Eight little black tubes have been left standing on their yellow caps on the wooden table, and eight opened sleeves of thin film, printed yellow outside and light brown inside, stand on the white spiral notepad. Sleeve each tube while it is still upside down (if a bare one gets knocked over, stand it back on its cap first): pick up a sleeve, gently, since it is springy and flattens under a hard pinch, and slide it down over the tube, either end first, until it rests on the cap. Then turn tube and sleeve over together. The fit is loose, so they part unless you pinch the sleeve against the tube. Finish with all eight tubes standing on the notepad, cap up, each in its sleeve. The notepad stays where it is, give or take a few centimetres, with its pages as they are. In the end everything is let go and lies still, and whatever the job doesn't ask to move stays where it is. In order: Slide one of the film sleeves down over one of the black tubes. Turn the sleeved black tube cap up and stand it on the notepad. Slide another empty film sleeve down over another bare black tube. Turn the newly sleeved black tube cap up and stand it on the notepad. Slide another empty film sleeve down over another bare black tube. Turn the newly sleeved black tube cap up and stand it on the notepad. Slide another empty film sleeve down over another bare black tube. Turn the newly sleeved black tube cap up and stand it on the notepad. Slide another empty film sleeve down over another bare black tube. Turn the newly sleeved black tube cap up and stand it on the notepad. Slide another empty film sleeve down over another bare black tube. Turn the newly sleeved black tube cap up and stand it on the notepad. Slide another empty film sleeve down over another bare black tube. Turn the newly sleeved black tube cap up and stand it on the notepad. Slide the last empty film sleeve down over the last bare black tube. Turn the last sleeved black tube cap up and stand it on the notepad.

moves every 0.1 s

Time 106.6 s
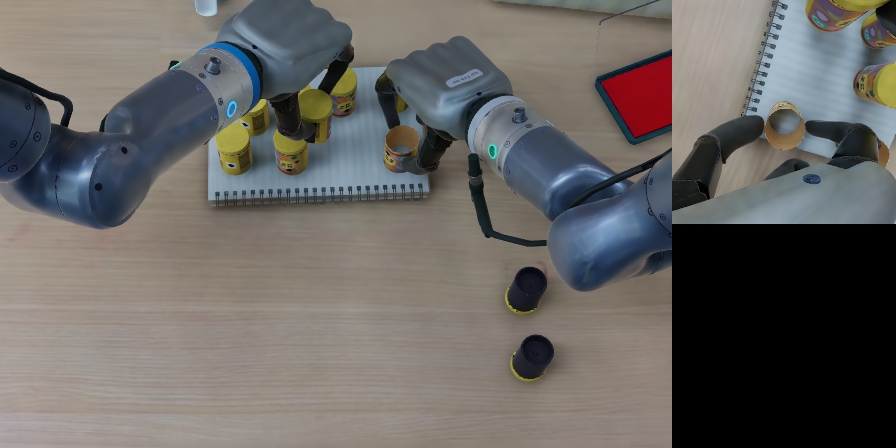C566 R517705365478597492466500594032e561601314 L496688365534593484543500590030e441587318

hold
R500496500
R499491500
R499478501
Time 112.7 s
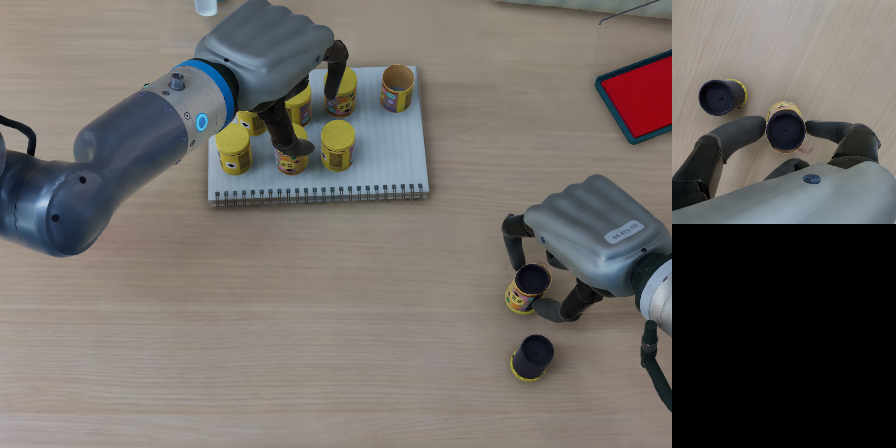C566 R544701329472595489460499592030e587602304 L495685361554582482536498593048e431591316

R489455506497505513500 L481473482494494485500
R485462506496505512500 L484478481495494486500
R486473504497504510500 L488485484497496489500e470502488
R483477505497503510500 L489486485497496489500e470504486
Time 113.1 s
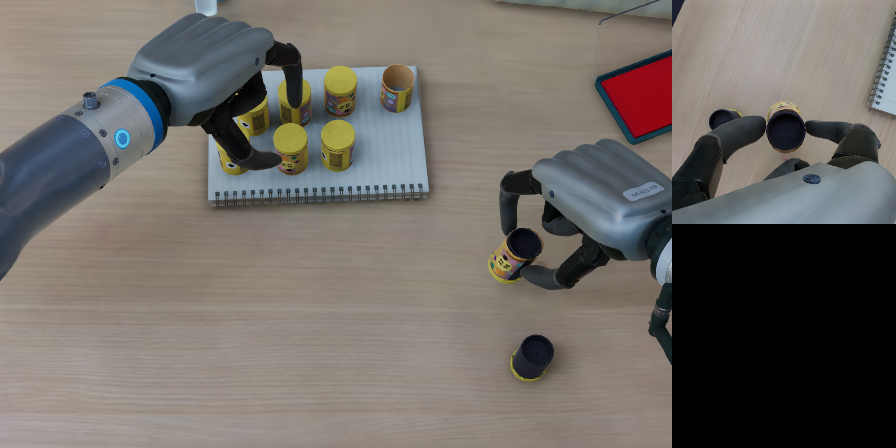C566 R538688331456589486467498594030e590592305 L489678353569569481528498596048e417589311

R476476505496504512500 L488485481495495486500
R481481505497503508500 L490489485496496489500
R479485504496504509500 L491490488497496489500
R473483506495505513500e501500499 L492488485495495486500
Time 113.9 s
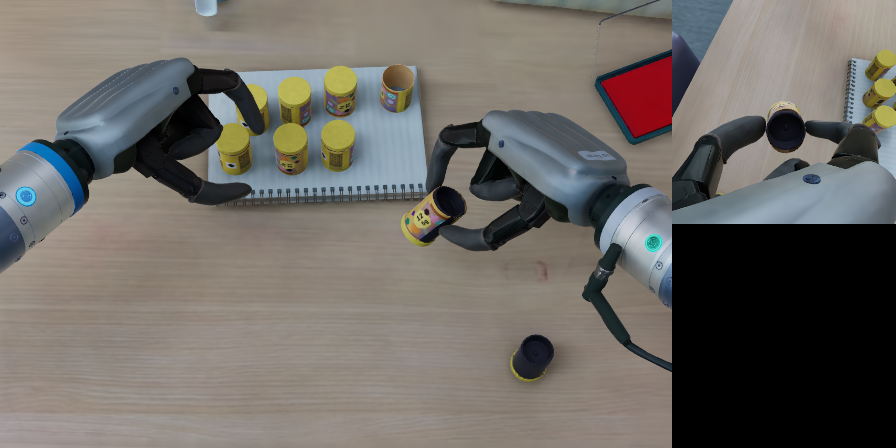C566 R520675334429569483478501598030e589592306 L483670342592536485515505599048e402596300

R475487504494506515500 L498491489494494484500
R479489504494506515500 L501493491494494483500
R481490504495505514500 L502494493494494483500
R484492504495506514500 L504495494494494484500
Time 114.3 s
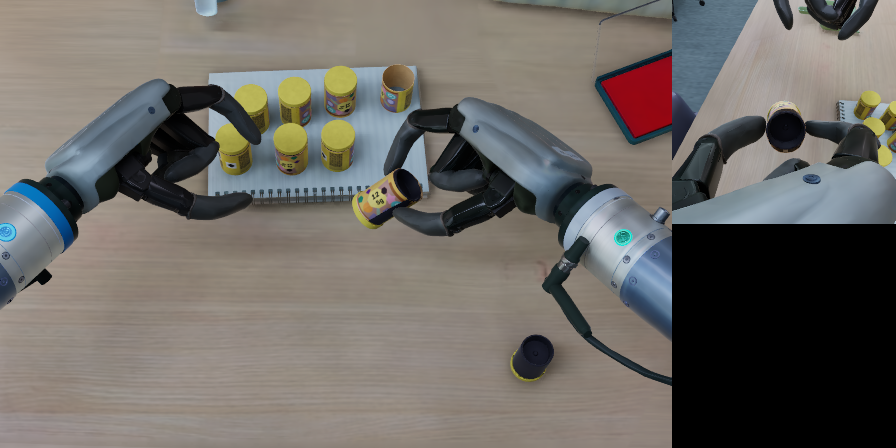C566 R512671336415551485486506599030e588596305 L483667339599511491508512599048e400603294

R486493503495506514500 L504495496494494484500
R489493502495506515500 L505496497494494483500
R490493502495506515500 L505496499494493483500
R491495502495505514500 L506497499494493483500
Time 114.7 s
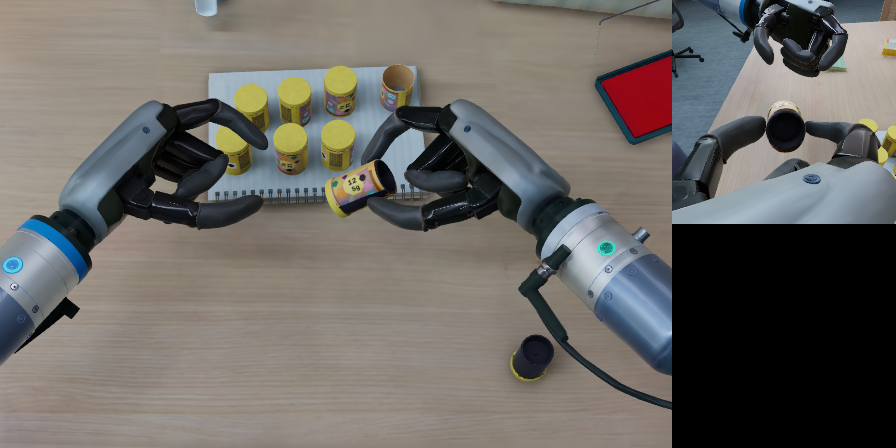C566 R507668336405530489492512599030e589603303 L485666337599486500503521598048e401611289

R492496502495505515500 L506497500494494483500
R494497502495506515500 L505497500494494484500
R494497501495506514500 L505497500495493484500
R494496502495506514500 L504498501497496490500
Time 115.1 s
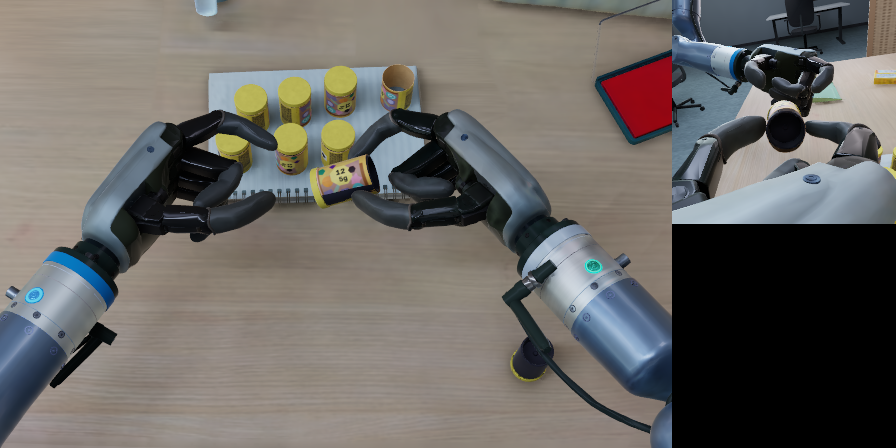C566 R505667337401509495497519598030e588611299 L488666337593465511500529596048e404619285

R495496502495506515500 L502499501
R495497501495506515500 L499498502
R495497501495506514500
R494497501495506514500
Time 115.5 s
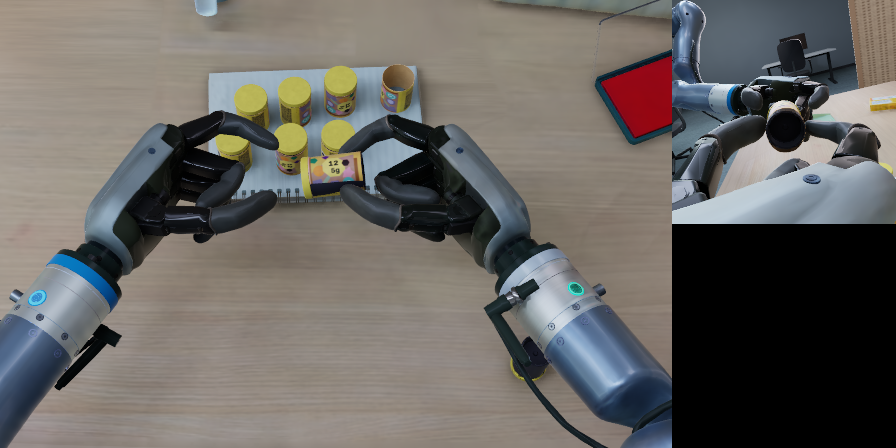C566 R502666337401488504500526596030e586618295 L488666337593464511500529596048e404620285

R495496502495506515500
R497498501497503509500
hold
hold
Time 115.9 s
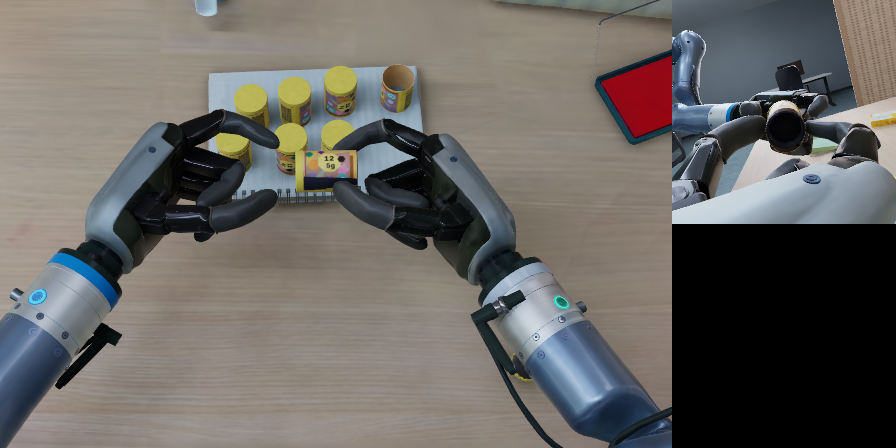C566 R501665337403478508501530595030e584622292 L488665337592464511500529596048e405620285

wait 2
L507501500500498500500
L514501499
L518500499
L516500501
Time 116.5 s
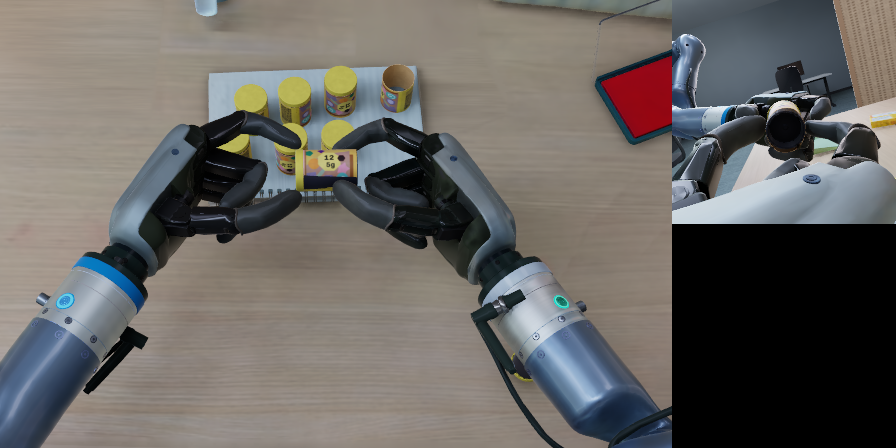C566 R501665338403478508501530595030e584622292 L493665337592464512498528596048e407623285

L512500500
L507501499
L503501500500499499474
L502501500500499500474
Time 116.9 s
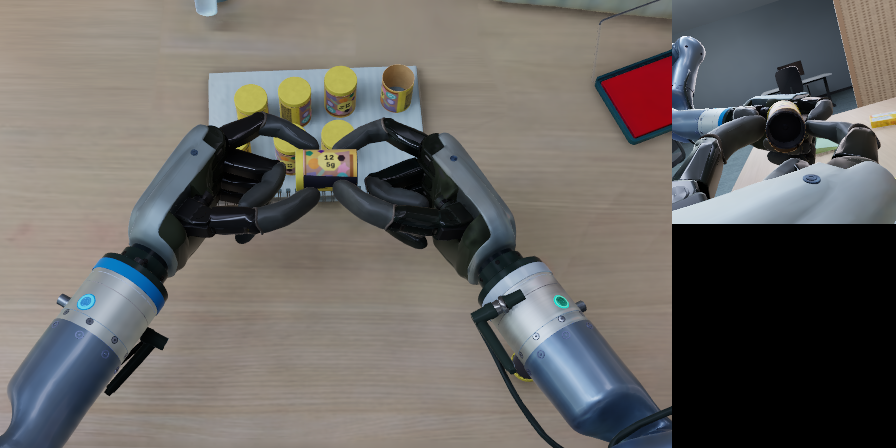C566 R501665337403478508501530595030e584622292 L496665337592463513498529596036e409624285

L500501500500500500487
hold
R501500500500500500526
R501500500500500500526
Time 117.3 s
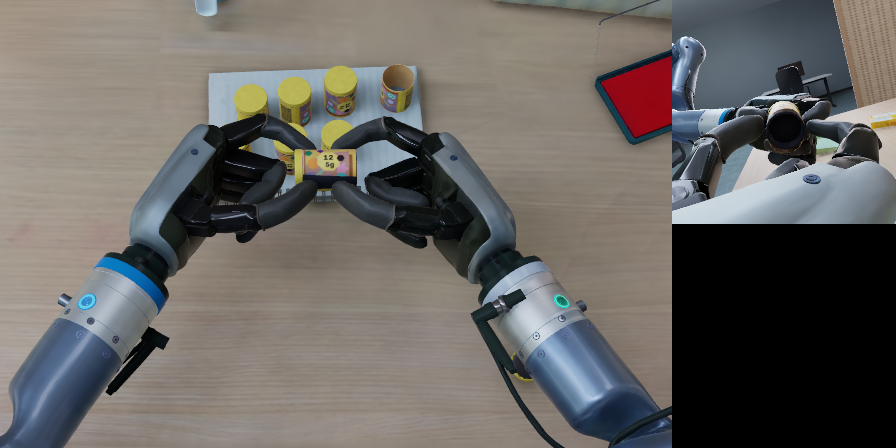C566 R501665338403478508501530595038e584622292 L496665337592463513498529596030e409624285

R501500500500500500514
R500501499500500500505
R503501499 L493500500
R506500499 L486500500
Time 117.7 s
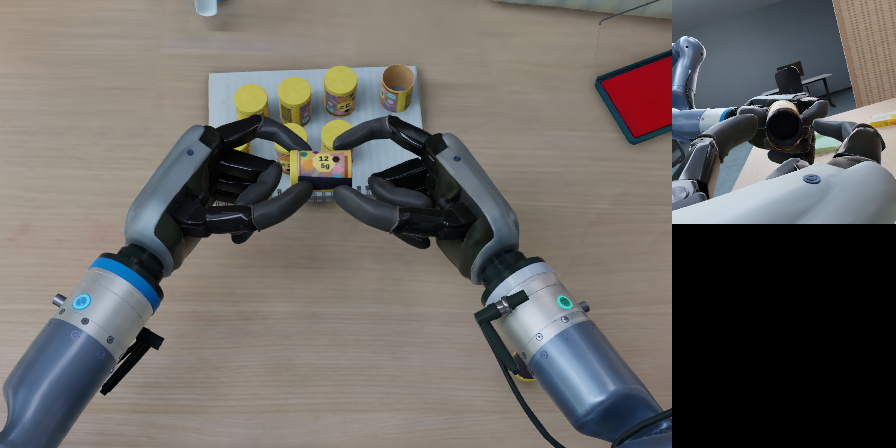C566 R502665338403478508501530595044e585622292 L494666337592463513498529596030e409623285

R507506510502501494500 L492508512502501507500
R507512520504502488500 L502515525503503513500
R505509518503502491500 L505511522502503510500
R506510520503501492500 L505510520502502510500
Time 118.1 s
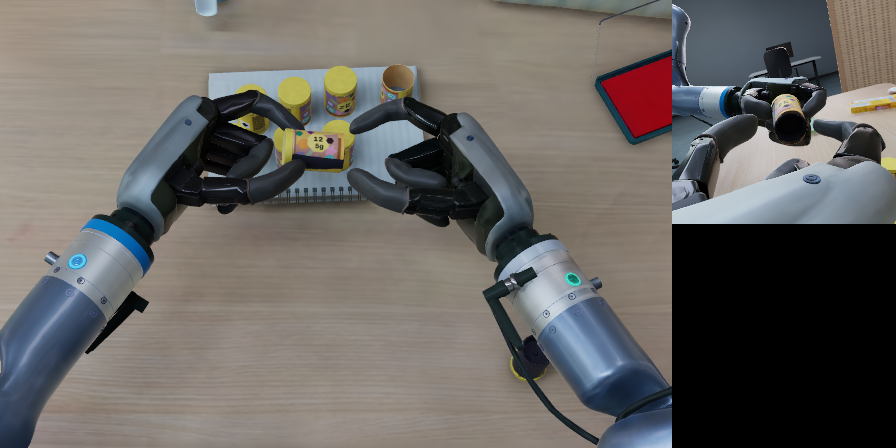C566 R505669344401489510507526596044e584620294 L494670344597476508498525597030e409620290

R507515525504501489500 L507514522502503513500
R507514525504502490500 L505510522502502511500
R506514525504501490500 L505511522502503511500
R506517527505501488500 L506513524503504514500
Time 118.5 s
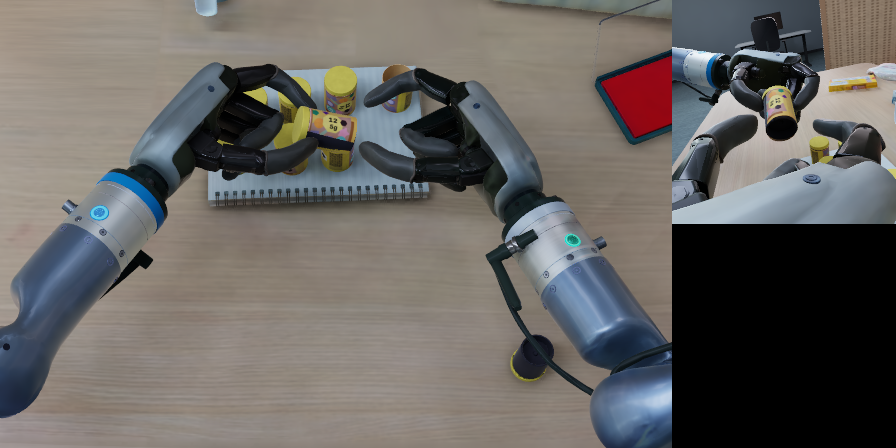C566 R508674352401502511511520597044e582619296 L496675352600491504498522598030e412617295

R506512521504501491500 L505509519503502511500
R505512520503500490500 L505508517502502511500
R506516525505500487500 L506512519502504514500
R504510519504500491500 L504506516502503509500
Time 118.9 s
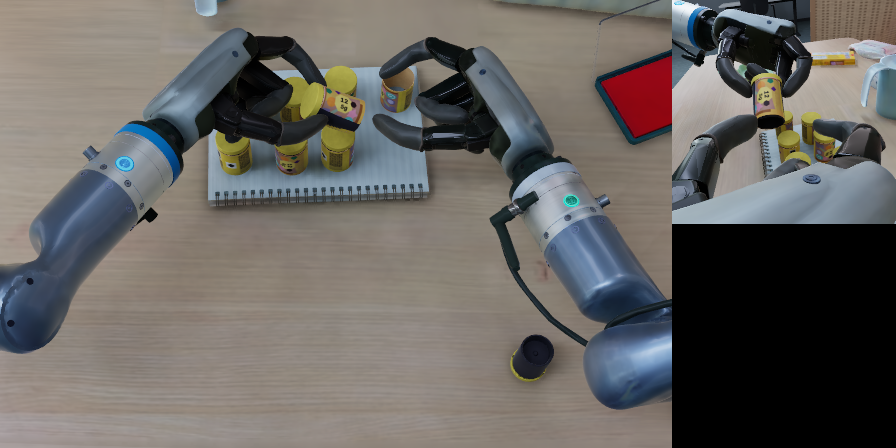C566 R511680363402518513515511598044e579619299 L497679360599511499499517599030e416613301

R503511517503499491500 L503506513502502510500
R505515523504499487500 L504509514503503515500
R507516526505499484500 L505506516503504516500
R505515523505498485500 L505506514503504517500
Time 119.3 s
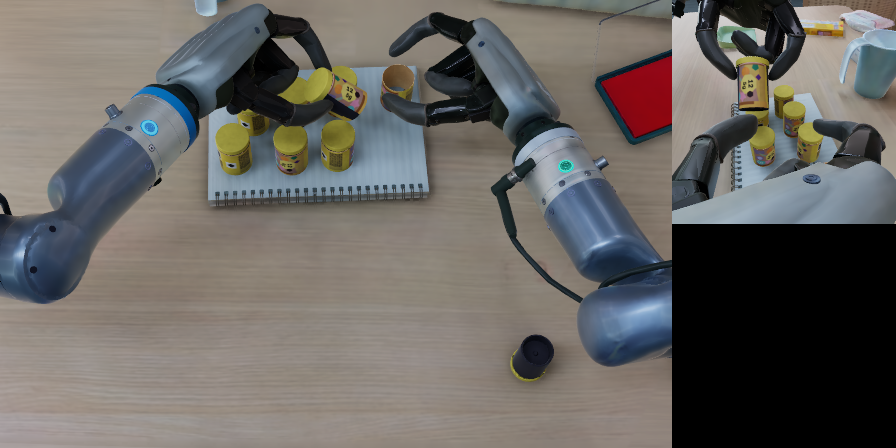C566 R514685371407533514515502599044e575619301 L498682366595530496501512599030e420609306

R504513519504497485500 L504505512503504517500
R504512516504497484500 L504505509503504516500
R502511512503497484500 L503505507503504517500
R502511511502497484500 L503504506503504517500
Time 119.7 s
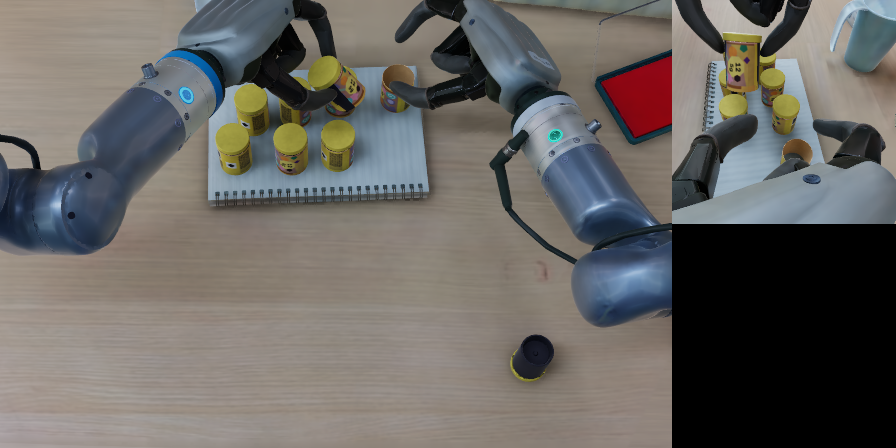C566 R516691378418555513510493599044e571618303 L500684370582557492505506600030e428601312

R501509508501496485500 L503503506503504516500
R501508507501496485500 L502503505503504517500
R500508505500496485500 L503502504503504517500
R499507503499496485500 L503501505503503517500
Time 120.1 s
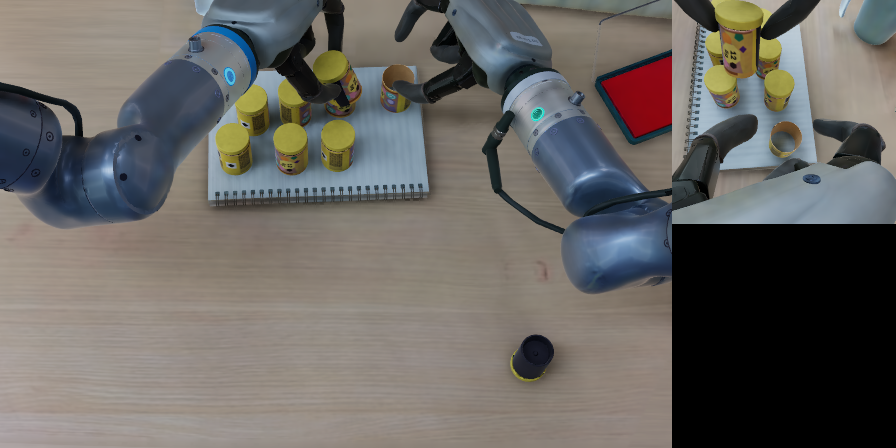C566 R517694381430571510504490599044e569615306 L500685372567574491510503599030e437594316

R500505503498496485500 L502502505504503517500
R499505502498496485500 L502502505504504517500e527489502
R499505501498497485500e494486508 L502503504503504517500
R498505500497497485500e492486508 L503503504503503516500
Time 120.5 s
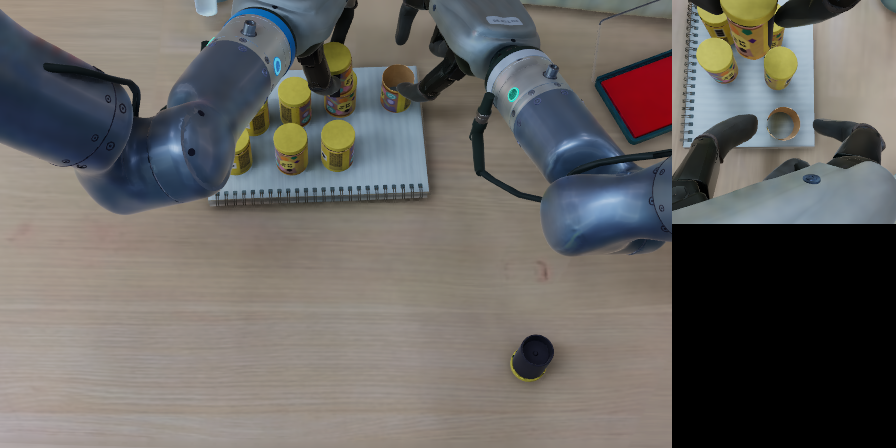C566 R518697382451587504496492600044e566608310 L501686375542591493516500599030e449589317

R497504500496498486500 L503503501501502509500
R497504501497498485500 L501502499
R497505500497498485500
R497505499496499485500
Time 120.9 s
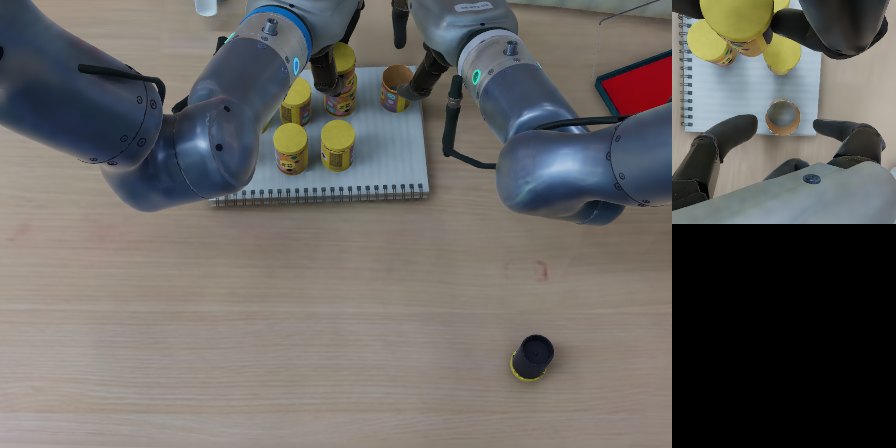C566 R518699383472596500492498600044e559602313 L501686375537593493517500598030e453588317

R497503498497500492500
R496501498
R499502498
R499501498
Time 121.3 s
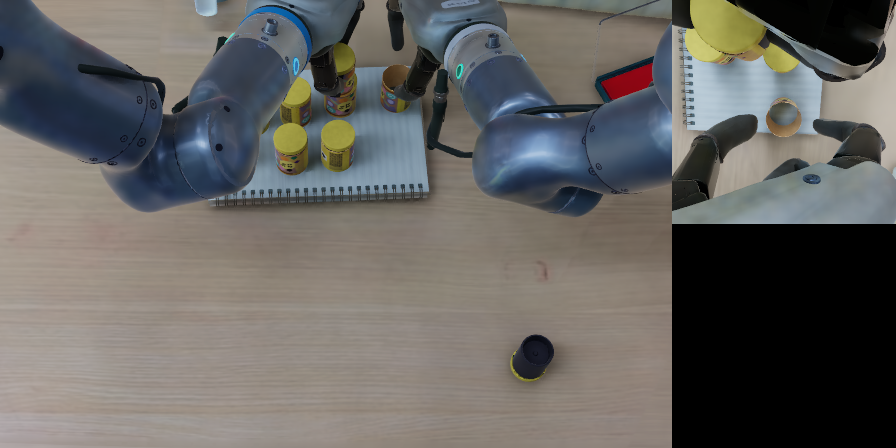C566 R517700383476597498492500600044e556600314 L501686375537593493517500598030e453588317

hold
hold
hold
hold
R499506500
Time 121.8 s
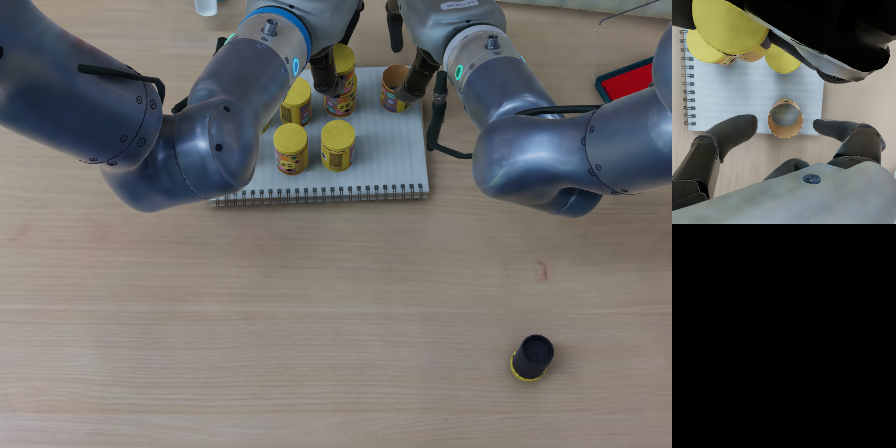C566 R517700383476597498492500600044e556601314 L501687375537593493517500598030e453588317

R499511501
R500514499
R500513499
R500510499
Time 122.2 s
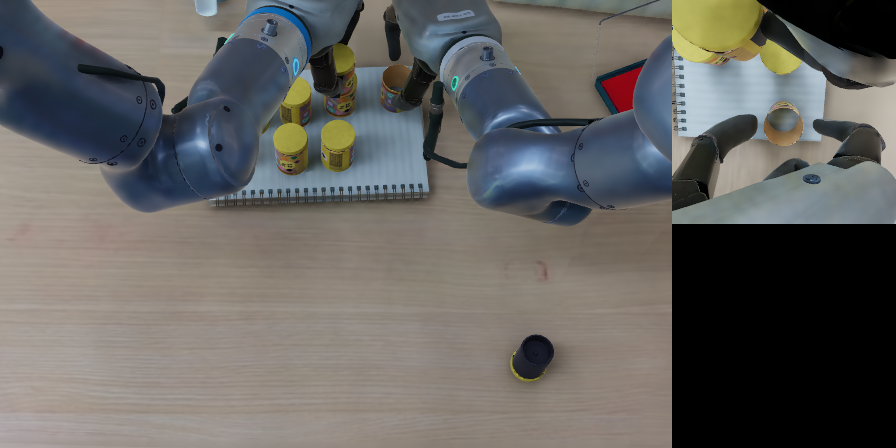C566 R517704383476597498492500600044e555605313 L501687375537593493517500598030e453588317

R500507499
R501503500500500500482
R501502500500500500482
R501501500500500500492
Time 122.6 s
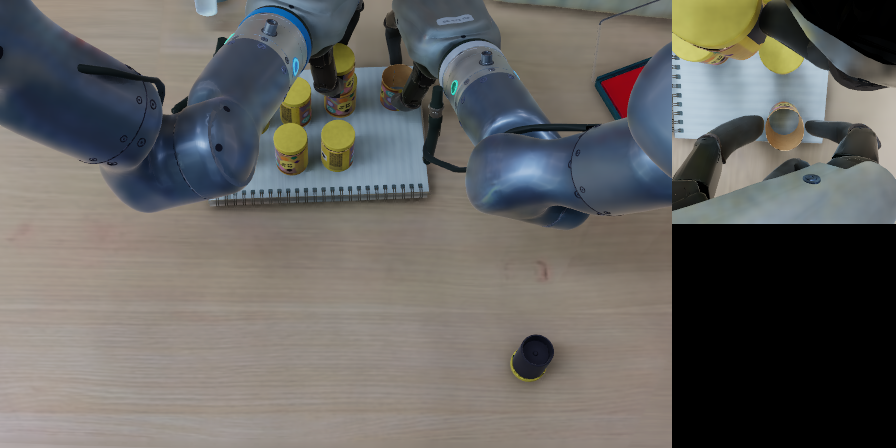C566 R517705383476597498492500600032e554606312 L501687375537593493517500598030e453588317

hold
R500497500
R500492500
R500478501
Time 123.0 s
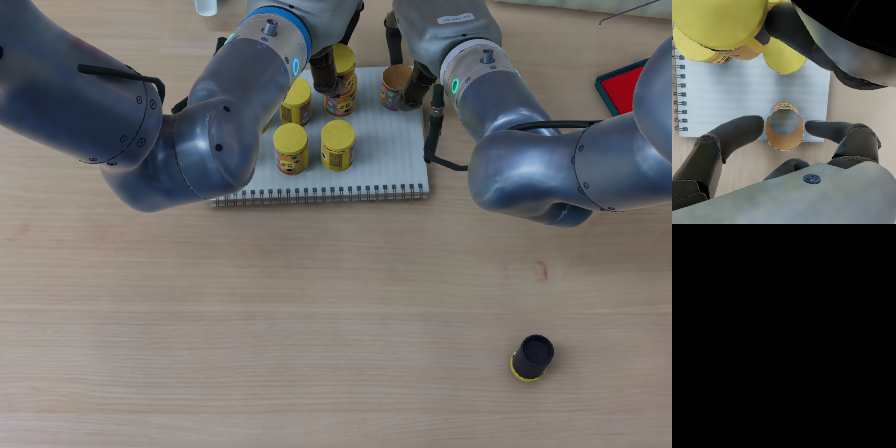C566 R517704382476597497492501600032e555604313 L501687375537593493517500598030e453588317

R500466501
R500473503
R504478492
R508478479
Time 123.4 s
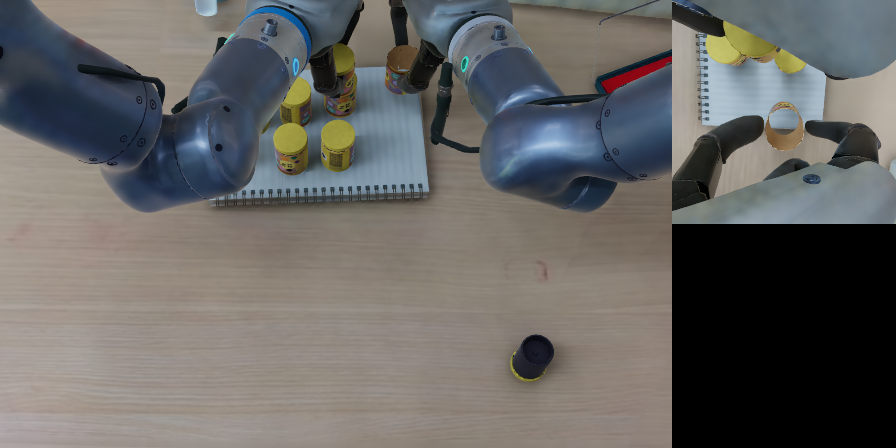C566 R518693379476597497492501600032e558594316 L501687375537593493517500598030e453588317

R509477480
R511487478
R513496471
R515501466
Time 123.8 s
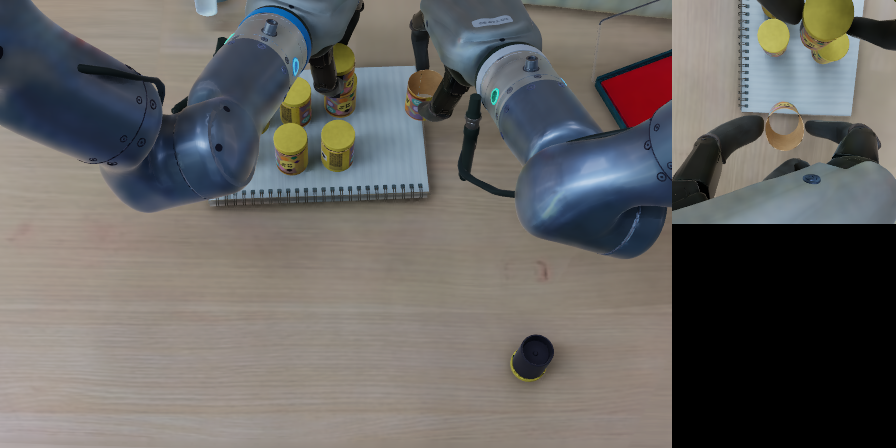C566 R522689369476597498492500600032e563589316 L501687375537593493517500598030e453588317

R515500467
R515500467
R513501471
R513501471e516509495
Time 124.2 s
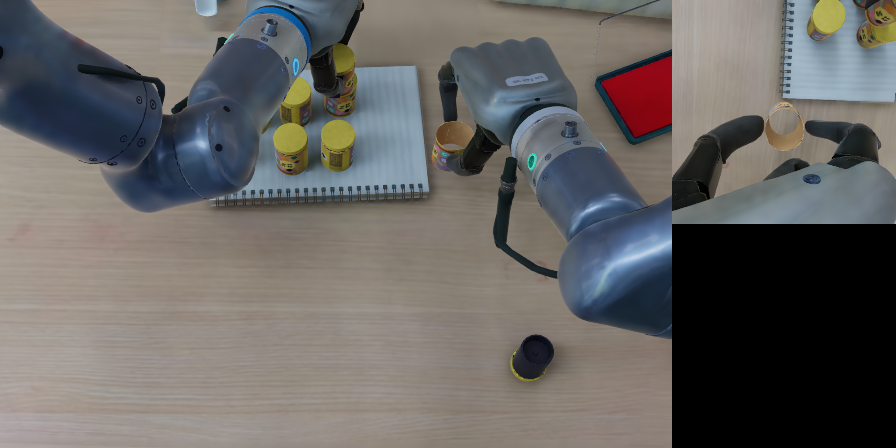C566 R527689358476597498492500600032e567590315 L501687375537593493517500598030e453588317

R514500469e517511494
R511501474
R511501474
R512500469
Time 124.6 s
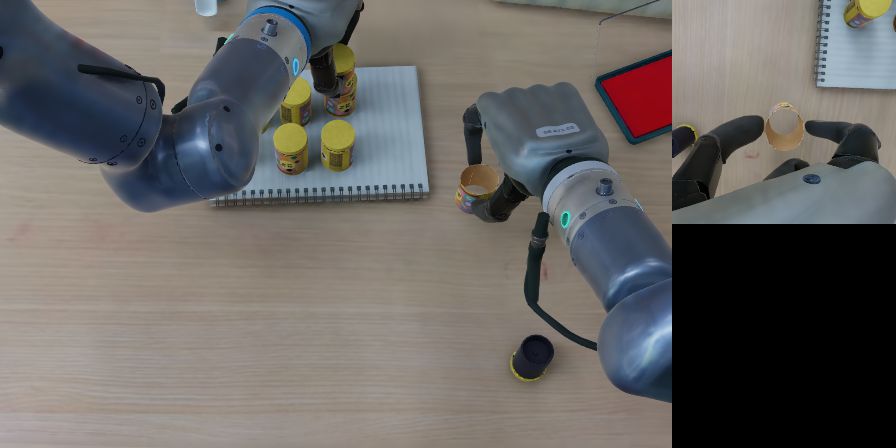C566 R532689347476597498492500600032e573594313 L501687375537593493517500598030e453588317

R510501475
R509501476
R512500471
R513502467
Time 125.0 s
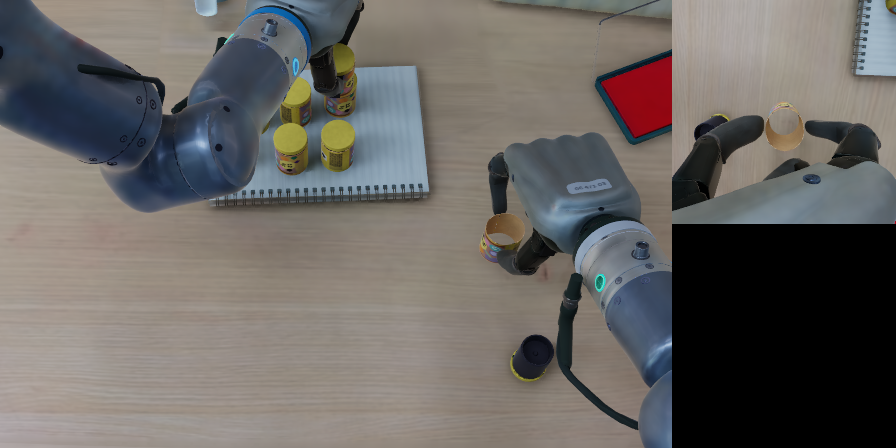C566 R537690334476597498492500600032e577599310 L501687375537593493517500598030e453588317

R512501470
R510501474
R509501477
R507500481 L505501500
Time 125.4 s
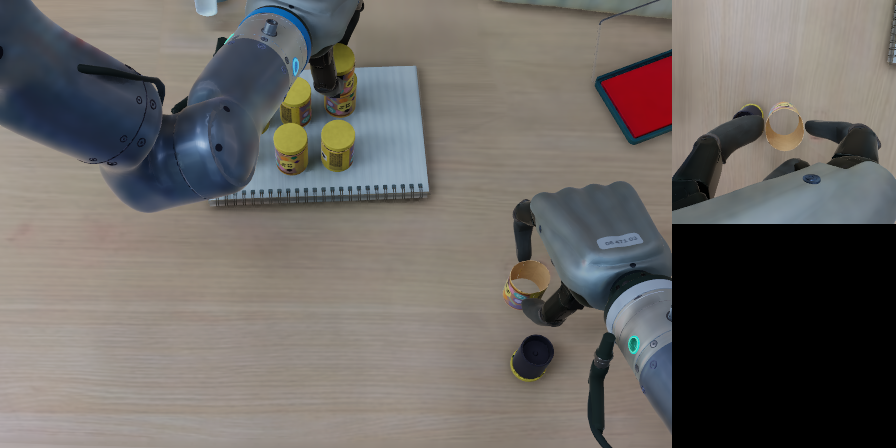C566 R541690324476597498492500600032e580605307 L501687375537593493517500598030e454588317

R507501483 L510503500
R506501486e510509490 L513504499
R505501487e511508490 L512504499
R504501490 L510502500
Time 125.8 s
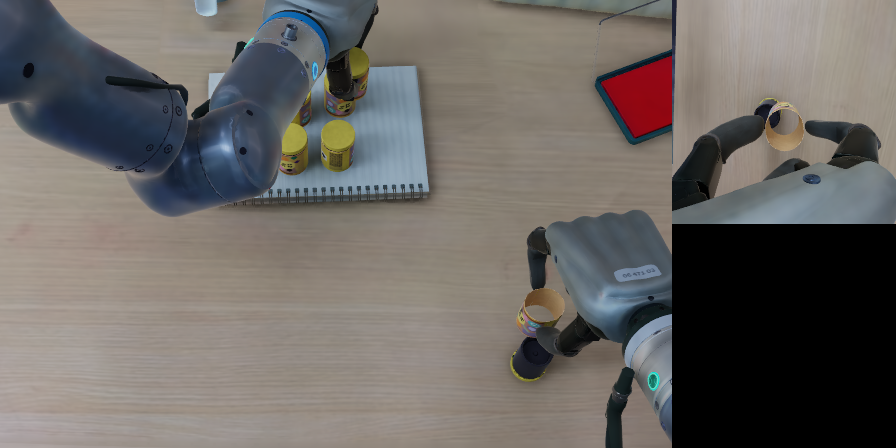C566 R543690319476597498492500600032e583608304 L504688375537593493517500598030e456590316

R503502491 L510502500
R502503493 L509502500
R502504494 L508502499
R502504496 L508501499
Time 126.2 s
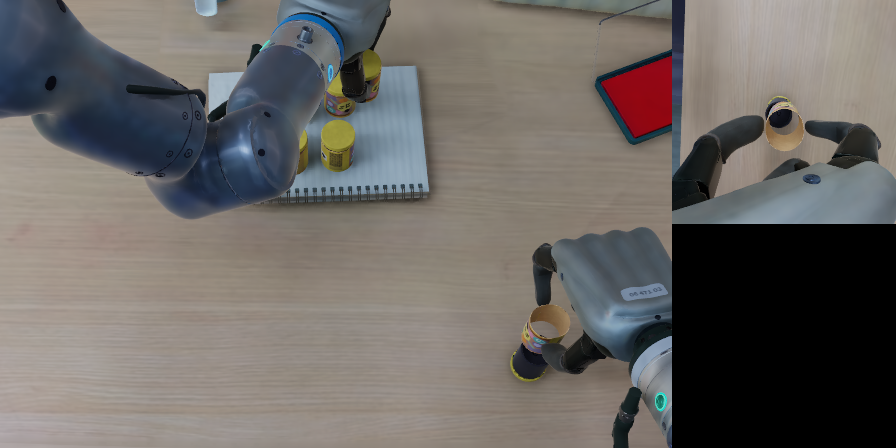C566 R544691316476597498492501600032e584611302 L507689375537593493517500598030e459591315

R502504496e508504492 L508501499
R501504497e509504492 L507501500
R501505498 L507502500
R501505500 L507502500
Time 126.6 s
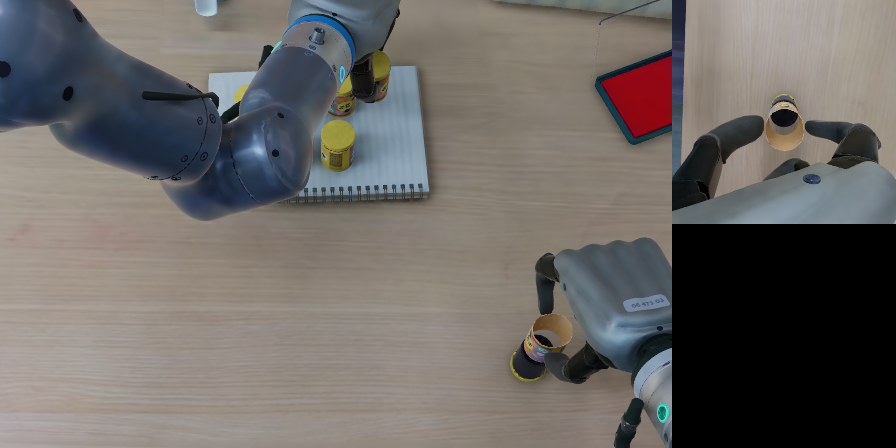C566 R545694315476597498492500600032e586613299 L510690376537593493517500598030e460592315

R500506499 L508502499
R500504499 L505500499
R499502499 L503500499
hold
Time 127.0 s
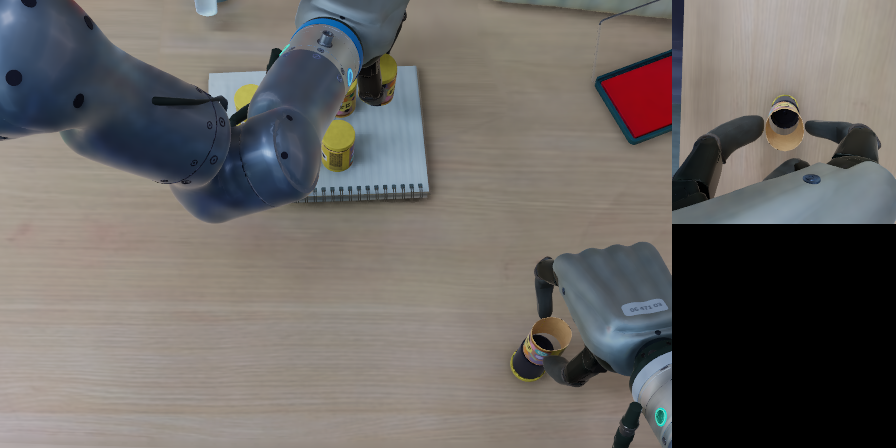C566 R545695314476597498492500600032e586614298 L511690375537593493517500598030e461594314

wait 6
R499503500502500500500 L501506500
R498506500504499501500 L501513499499500499500
R499506499 L500524497
R501504500 L499530498
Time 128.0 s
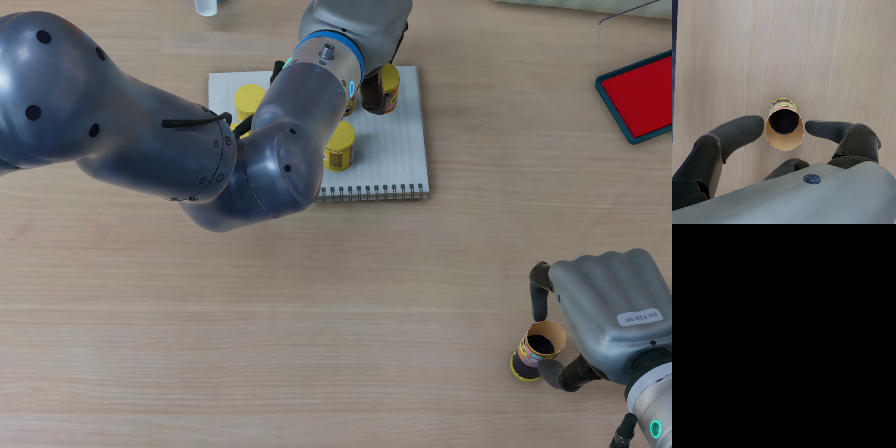C566 R544697314475597501491497600032e586616297 L512696375538592493517501599030e462599312

R501503500 L499528498
R500504500 L499522498
R500506499 L499513500
R500508499e504503494 L499508499
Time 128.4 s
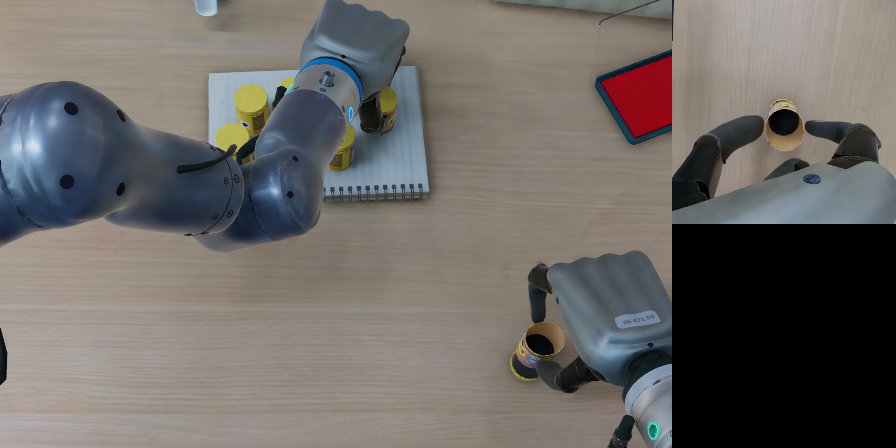C566 R544699314475597501491497600032e586618296 L512704375538592492517501598030e463607309

R501513500e503505493 L499504500
R500516500 L499502500
R500517500 L499501499500500500523
R500517500 L499500499500500500523
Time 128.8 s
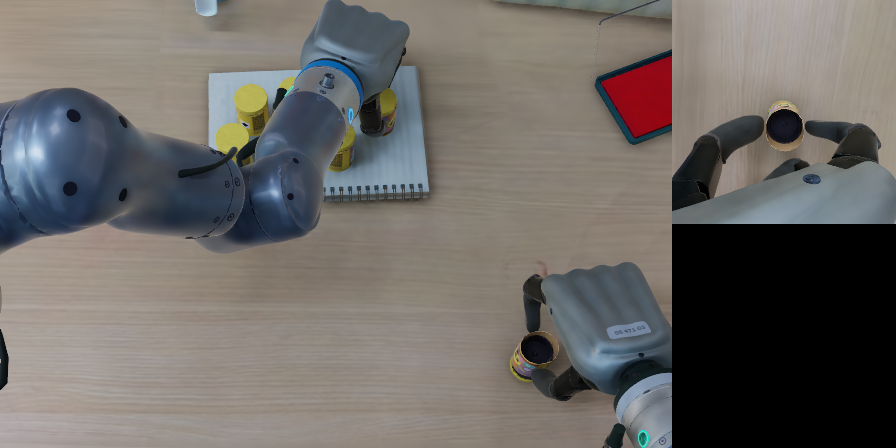C566 R544705314475597501491497600032e586620293 L512704375538592492517501598037e463607309

R501513500 L499500499500500501512
R501509500
R501505500499501500494 L499496501
R501503499499501500494 L499493501
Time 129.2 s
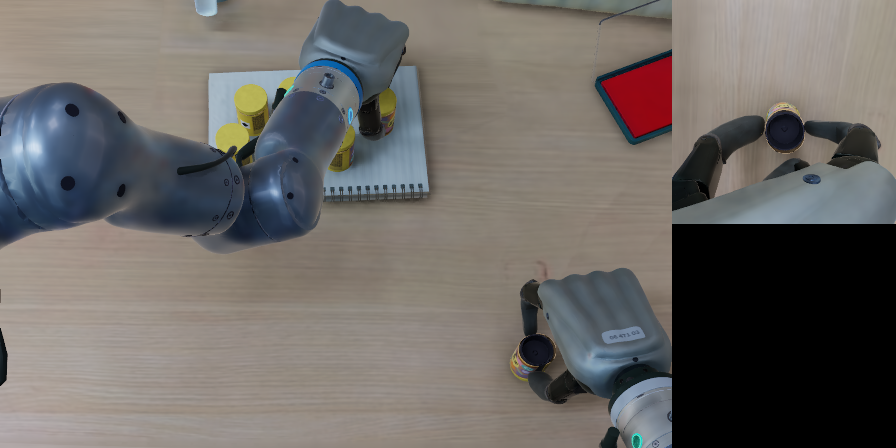C566 R544708314475597501491497600031e585622292 L512704375538592492517501598042e463607309

L500483501
R501501499 L500476499
R501497499 L494469499499499495510
R501493499 L487467496498497490510
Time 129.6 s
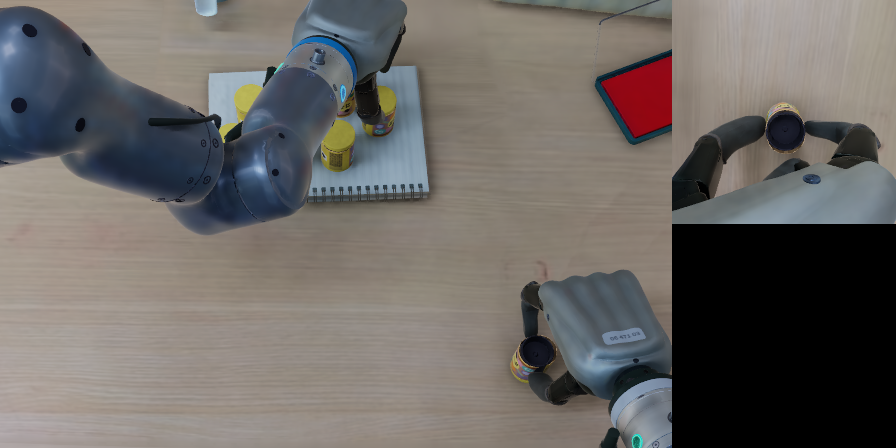C566 R544707314475597500492498600030e586621293 L510694374543590491516502599046e458597314

R500491501 L485473497499497491507
R497473503500501506500 L483474489498498489500
R494455505498502513500 L479472480497498486500
R491455509498502513500 L477476479498497487500
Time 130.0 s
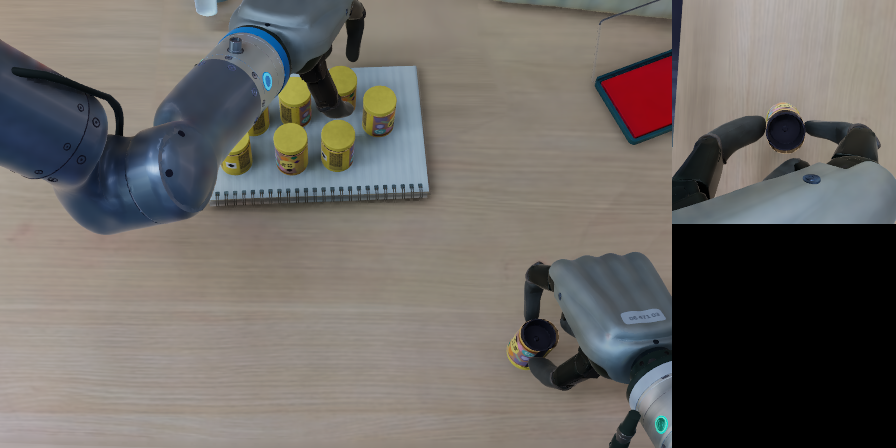C566 R543698314465594499494499600030e589616295 L503684369556582490513503599048e444589317

R487464510498502511500 L481482479498497489500
R486472509499502510500 L486488481498498491500
R482476511499502510500e506484505 L485488482498497490500
R477478514498502512500 L484488478498497488500
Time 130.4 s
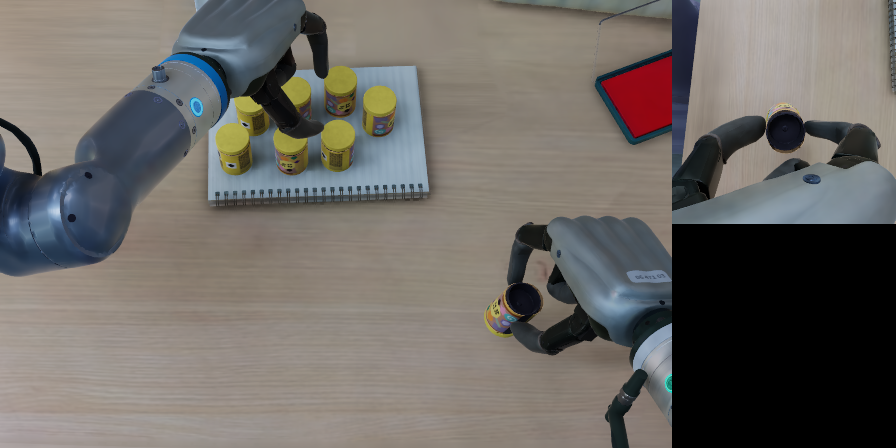C566 R536685319450586498497501600030e591607299 L496678360570570490509505599048e429588316

R480482512498502510500 L486492483498498491500e468506490
R480485512498502510500 L486492483498498491500
R474484514497502513500 L486488479497497488500
R481488512499501509500 L488492484498498492500
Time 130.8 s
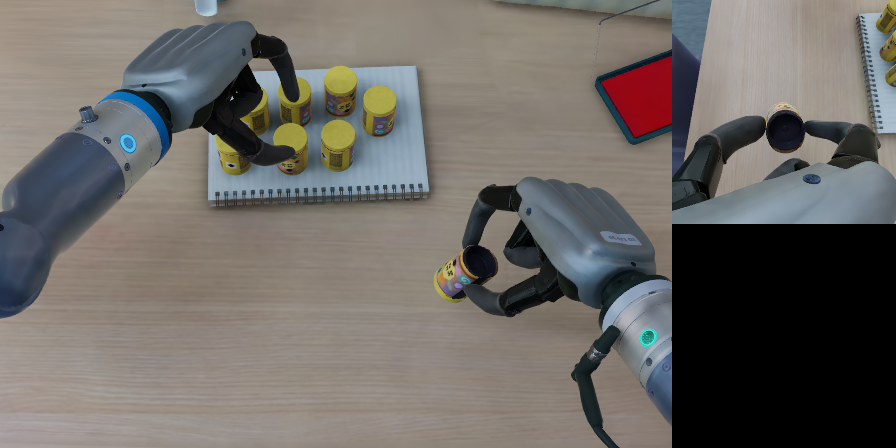C566 R527678324437577497500504600030e591603301 L490674352580559490506508600048e416591310

R481489512499502509500 L488493486499498491500
R476487514498503513500 L488491482498497487500
R472485515498502515500 L486493480496496486500
R476487514497502514500 L489492483497497486500
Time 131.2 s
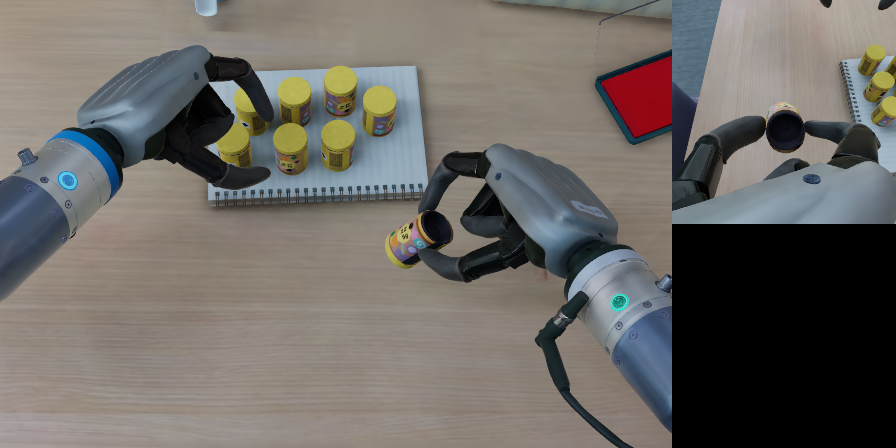C566 R517673329423564497503508600030e589603302 L485671346590542493503511599048e406595304

R479489512497503514500 L492493486497497486500
R482489511498503515500 L493494487497497486500
R484491508497503515500 L497495488497497486500
R487493508497502515500 L499496488497497486500
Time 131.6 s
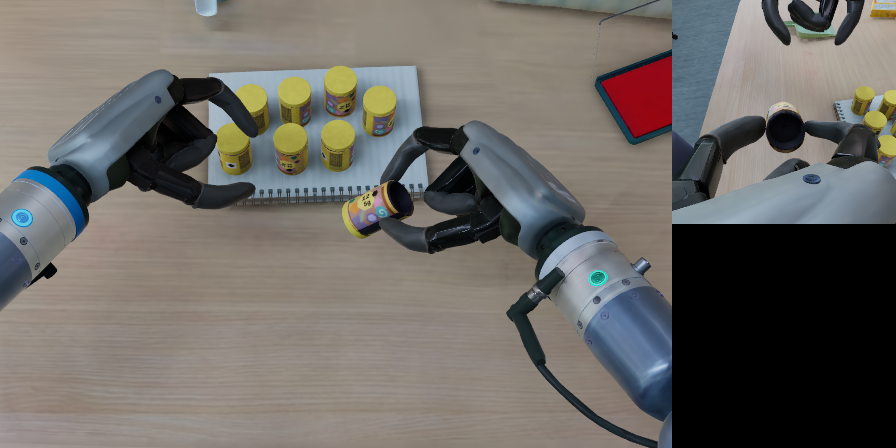C566 R510669333411545498505514599030e589605302 L483668341598521496501516599048e400600296

R489494507498502515500 L501495491497497486500
R491495506498503514500 L502496493497496486500
R491496504497503515500 L503496495498496486500
R492496504497503515500 L504497496497497485500
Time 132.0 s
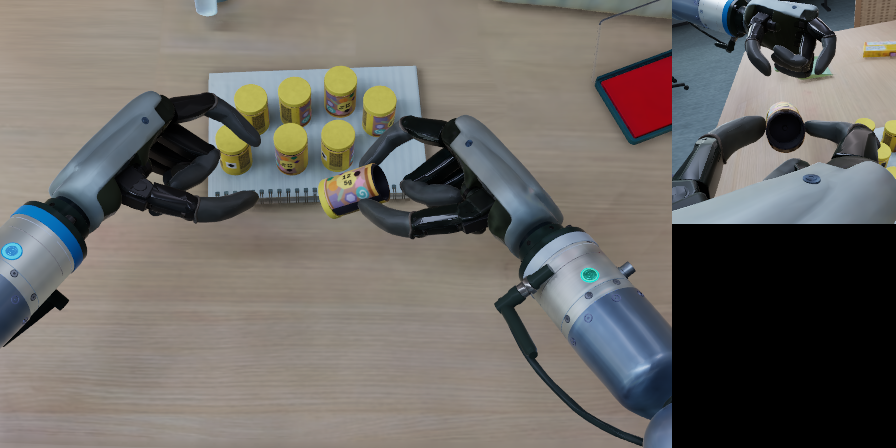C566 R506667335403524501505519598030e590609299 L484667338600499501499521598048e399607291

R494498503498503514500 L504497497497497485500
R494497502498502514500 L505498497498496486500
R494498502498502515500 L506498498497496486500
R495498503498503515500e499518487 L506498498497496486500
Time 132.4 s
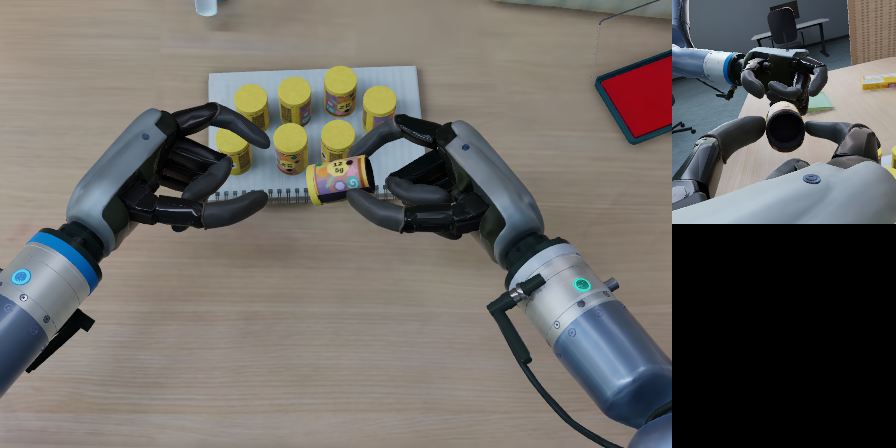C566 R504666336400505504505524597030e589614296 L486666337598480506499525597048e401614287

R495499502497503514500 L505498499497496486500
R495498502497503514500 L506498499497497485500
R495497502498503515500 L504499500499498492500
R495498502498503515500
